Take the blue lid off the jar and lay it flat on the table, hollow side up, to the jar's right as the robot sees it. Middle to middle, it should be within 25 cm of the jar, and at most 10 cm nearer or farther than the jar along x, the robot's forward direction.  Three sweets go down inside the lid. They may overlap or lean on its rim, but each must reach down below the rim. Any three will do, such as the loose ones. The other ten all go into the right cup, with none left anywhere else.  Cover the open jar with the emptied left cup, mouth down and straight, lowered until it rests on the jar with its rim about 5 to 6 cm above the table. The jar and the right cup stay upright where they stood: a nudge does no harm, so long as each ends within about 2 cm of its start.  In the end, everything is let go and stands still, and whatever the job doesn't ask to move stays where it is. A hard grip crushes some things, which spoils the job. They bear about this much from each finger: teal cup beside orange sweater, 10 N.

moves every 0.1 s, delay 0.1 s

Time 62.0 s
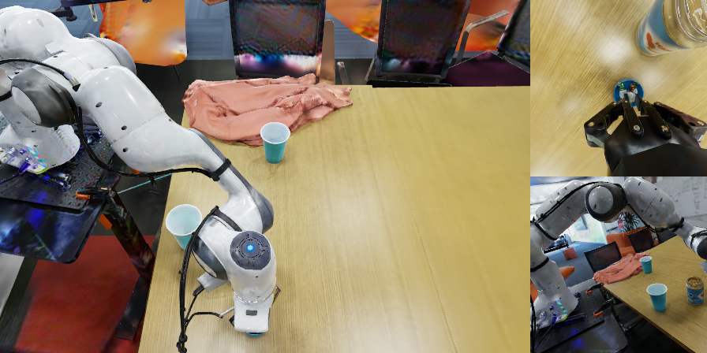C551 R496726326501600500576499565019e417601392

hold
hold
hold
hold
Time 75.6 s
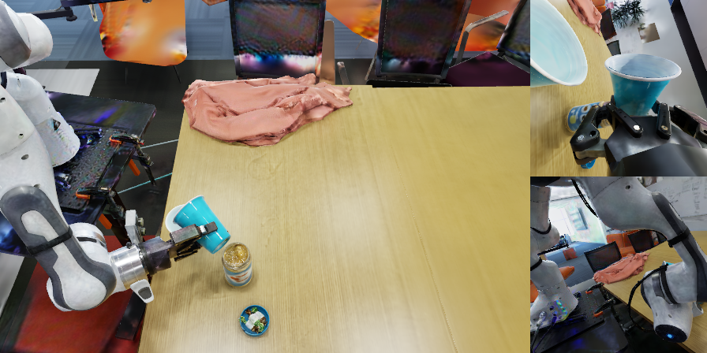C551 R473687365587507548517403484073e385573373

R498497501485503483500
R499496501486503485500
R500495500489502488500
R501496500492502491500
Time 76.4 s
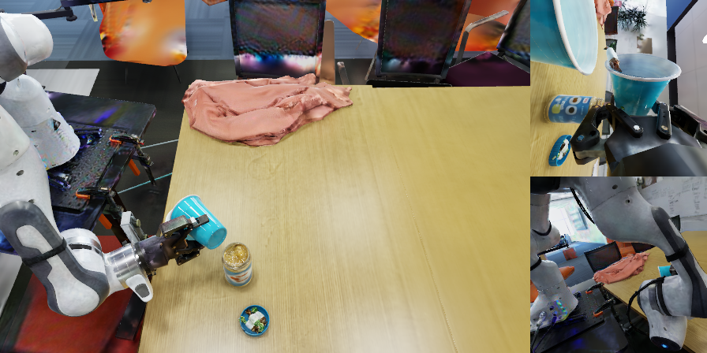C551 R471685367588497547493400506073e383576370

R499498502496502495500
R498498502496502495500
R498498503496502496500
R498498503496501496500
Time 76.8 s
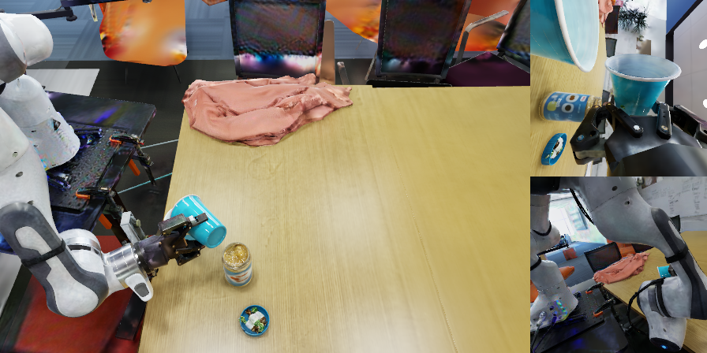C551 R471684367588495547489401510073e382577370

R497497504496501496500
R497497504496501495500
R496497505496501495500
R495497505496501495500
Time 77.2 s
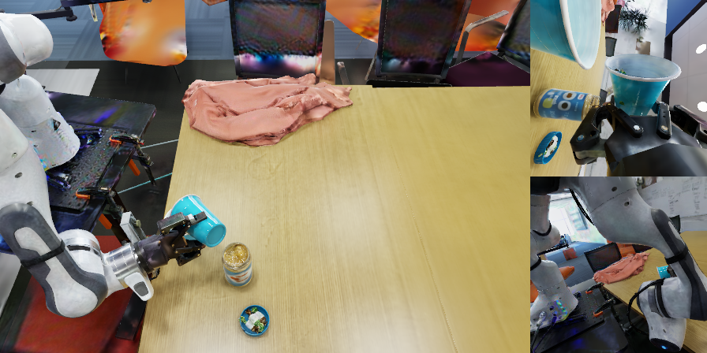C551 R471683367588493547485402514073e382577370

R495497505496501496500
R495497506496501496500
R496498505497501497500
R497499505498501498500
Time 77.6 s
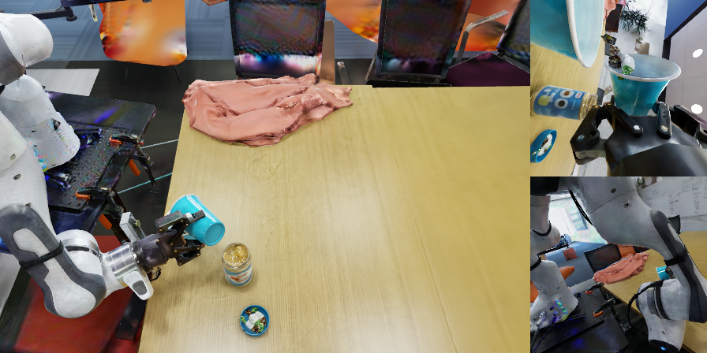C551 R470682367588492547481403517073e382577369

R497500505
R497500504
R497500504
R498500503
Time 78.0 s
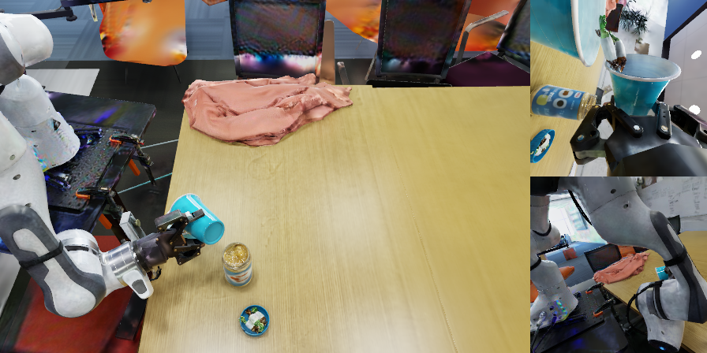C551 R470682368588491547480404518073e382577369

R498500502
hold
hold
hold
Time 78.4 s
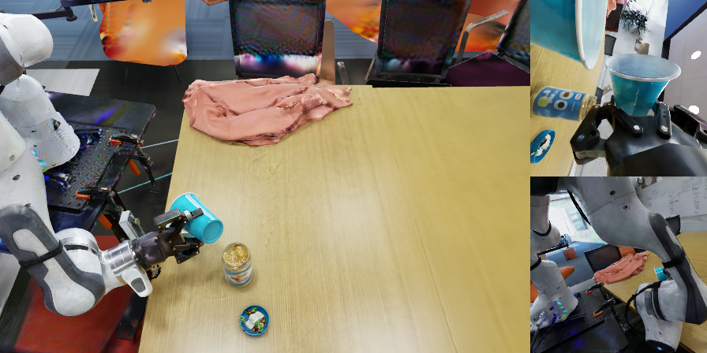C551 R469683369588491546480404519073e381577369

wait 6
R498496502496500497500
R495493505493500493500
R492491508489500490500
R488491511487500487500
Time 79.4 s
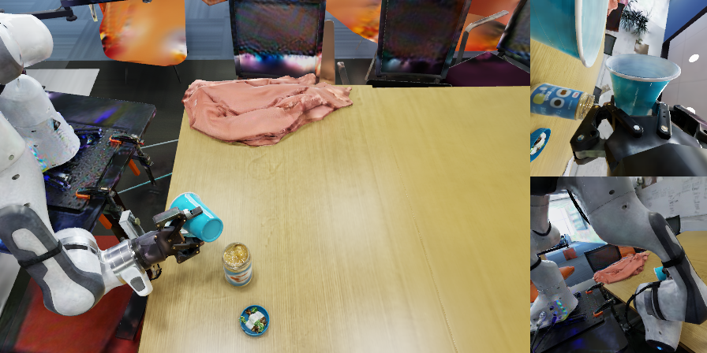C551 R469681369588489546476406523073e381577369

R483490515483499484500
R480488519481499481500
R477487521478499478500
R475487523475499475500
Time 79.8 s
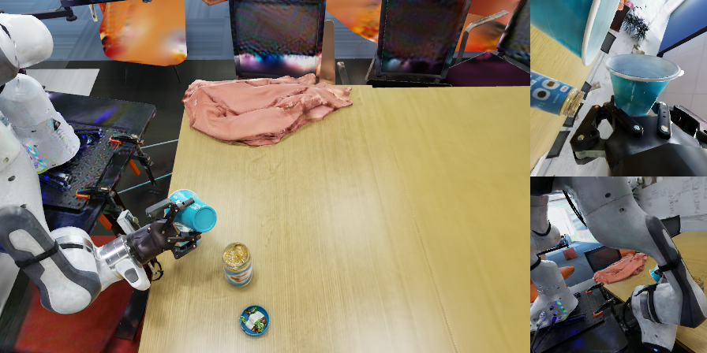C551 R465678373586483549461416538073e380577368

R475488524474499473500
R475490524473499472500
R488489513478500478500
R501488502483501483500
